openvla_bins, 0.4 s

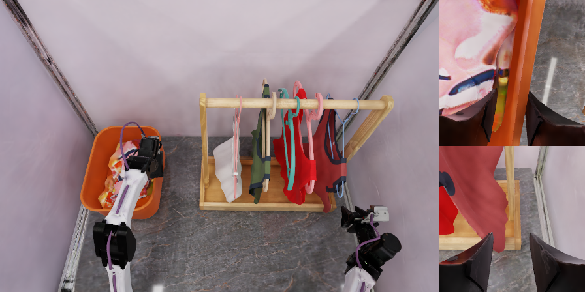R 468 223 1006, -1 -77 64, 100 1 4, 45. L -263 110 1141, -10 6 99, 99 -5 10, 34. Camera 1178, 1 -52 -85

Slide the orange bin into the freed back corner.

128 128 128 128 128 128 136 128 128 128 129 128 128 100
